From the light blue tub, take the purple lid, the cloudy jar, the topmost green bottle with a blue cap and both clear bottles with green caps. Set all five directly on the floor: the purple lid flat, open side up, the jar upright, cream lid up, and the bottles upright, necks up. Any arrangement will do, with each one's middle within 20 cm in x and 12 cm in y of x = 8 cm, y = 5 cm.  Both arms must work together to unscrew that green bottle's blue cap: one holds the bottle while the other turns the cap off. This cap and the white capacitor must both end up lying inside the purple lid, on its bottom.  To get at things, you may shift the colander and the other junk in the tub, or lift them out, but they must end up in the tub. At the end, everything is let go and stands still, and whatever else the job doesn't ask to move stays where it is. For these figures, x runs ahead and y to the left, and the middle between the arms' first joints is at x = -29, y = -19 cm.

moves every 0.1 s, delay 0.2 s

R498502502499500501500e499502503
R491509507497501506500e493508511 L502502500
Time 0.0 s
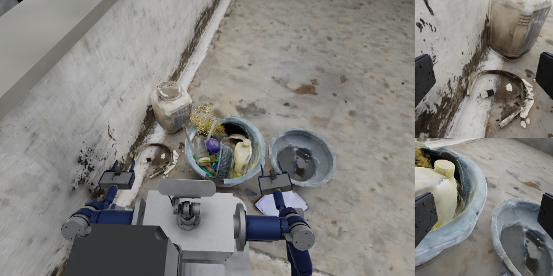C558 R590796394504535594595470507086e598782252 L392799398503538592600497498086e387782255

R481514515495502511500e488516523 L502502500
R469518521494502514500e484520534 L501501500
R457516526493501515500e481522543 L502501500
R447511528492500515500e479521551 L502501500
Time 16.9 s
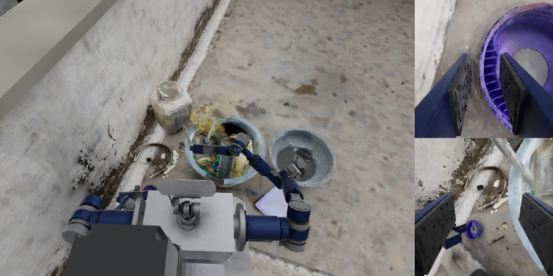C558 R488779409445570545583549526054e590761357 L400885383513591540599486498023e367790287

hold
L500480500
L500460500
L500453500500500500528
L499455498500500500528
L500474499500500500508
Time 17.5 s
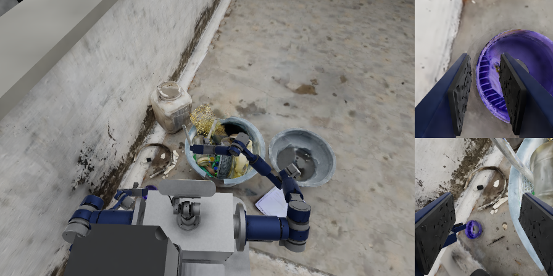C558 R488779409445570545583549526054e590761357 L400871384513590541599486498043e365788286

L500494499
hold
hold
hold
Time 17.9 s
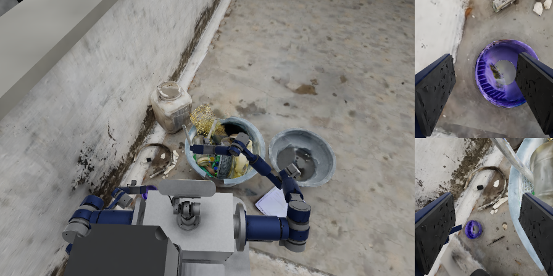C558 R488779409445570545583549526054e590761357 L400864383513590541599486498051e363788286

L501502504500501501500e501501503
L505506514502506501500e501503513
L510510528504512502500e500504525
L512513541505516504500e499504538
L511513553507519505500e499502547
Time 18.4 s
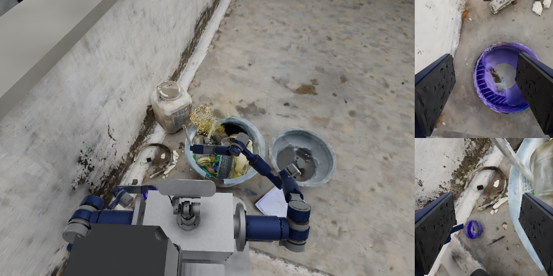C558 R488779409445570545583549526054e590761357 L403868391516589542598489485051e363788294

L507510561509521507500e499499552
L501506566510520508500e499495555
L495501568510519509500e499491556
L488495567510517510500e499487553
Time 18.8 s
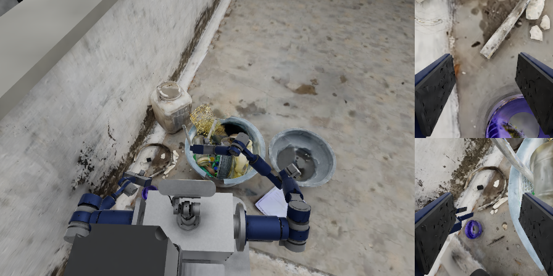C558 R488779409445570545583549526054e590761357 L406873412520586547591501459051e363788311

L484490563510514509500e499485547
L482488554509511508500e499485539
L484488541507508507500e499487529
L489491526504505505500e500491518
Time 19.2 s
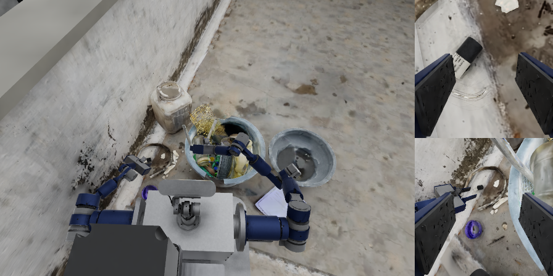C558 R488779409445570545583549526054e590761357 L400870439520581555578521441051e364783330

L496495511e500497507
L500499502
hold
hold
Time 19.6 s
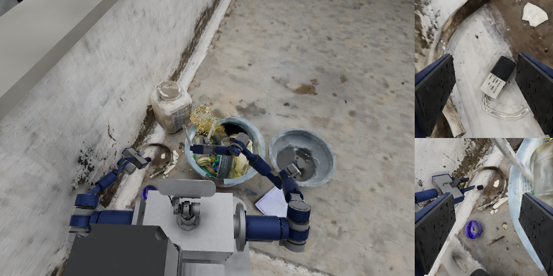C558 R488779409445570545583549526054e590761357 L398868444519581556575525439051e364780336

hold
L501510501500501500500
L503520502500503500500
L504524502500503499507
L504520504500502499507
L503512502
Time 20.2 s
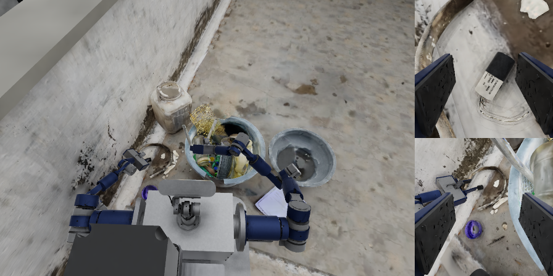C558 R488779409445570545583549526054e590761357 L399877444521581555573525436056e367780339

L502509502
L500511502
L501510501
L502506502
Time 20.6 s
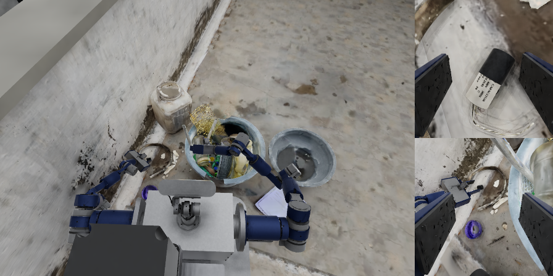C558 R488779409445570545583549526054e590761357 L399881444521581555573524436057e370779342

L501506501
L500505501
L500505500
L500503500
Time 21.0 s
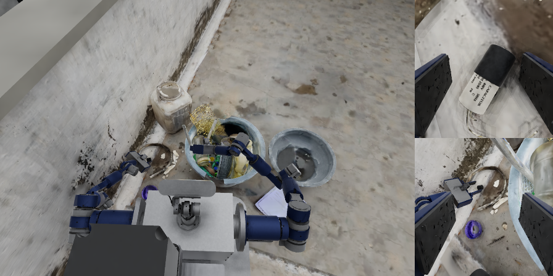C558 R488779409445570545583549526054e590761357 L399884445521581555573524436057e373779344

L501501500500500500476
L500500500500500500476
L500500500500500500491
hold
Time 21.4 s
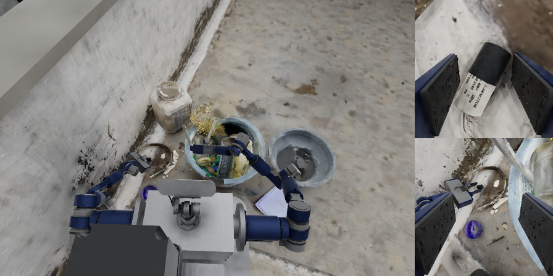C558 R488779409445570545583549526054e590761357 L400885445521581555573524436036e373778345

hold
hold
L500500501501493498500
L499501501501486495500
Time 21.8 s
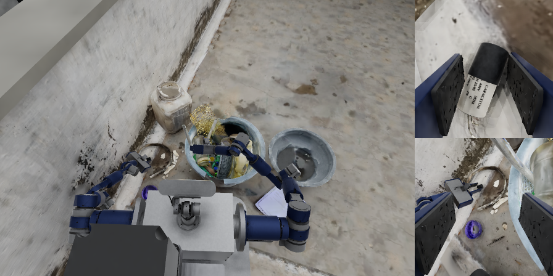C558 R488779409445570545583549526054e590761357 L399884445521580556574524438035e376780343

L501503499500484494500
L501502499500483494500
L502501500501484494500
L501502499500484494500
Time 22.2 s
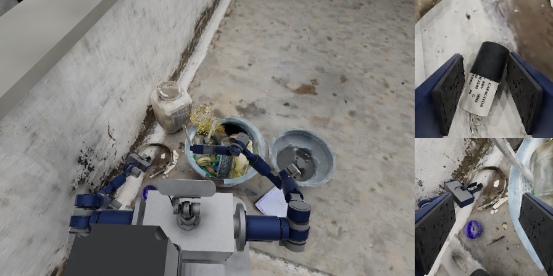C558 R488779409445570545583549526054e590761357 L399884446514578560587519455035e382784339

L501501500500484494500
L501501500501484494500
L501501500501483494500
L501501500500483494500
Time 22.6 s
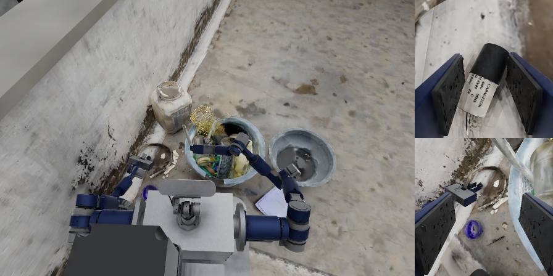C558 R488779409445570545583549526054e590761357 L398884446505577564598509481035e396786336

L502501500500484493500
L501500501501484493500
L501501500500491497500
L502501500
